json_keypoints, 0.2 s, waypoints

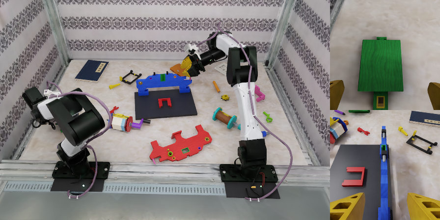R 455 -79 139, -10 87 -48, 99 12 1, 44. L 216 426 66, 69 7 -72, 12 -99 2, 89. Camera -534 -14 820, 73 2 -69, 2 -100 0
{"right": {"points": [467.8, -183.2, 196.1, 423.6, -82.5, 138.4, 487.4, -74.8, 138.8]}, "left": {"points": [132.8, 417.1, 151.8, 222.7, 371.5, 66.8, 209.3, 480.0, 64.6]}}

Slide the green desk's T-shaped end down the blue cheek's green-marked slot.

{"right": {"points": [468.4, -183.1, 196.3, 423.6, -82.7, 138.5, 487.4, -74.6, 138.7]}, "left": {"points": [132.3, 418.5, 148.9, 223.4, 376.6, 63.0, 207.7, 485.3, 63.5]}}
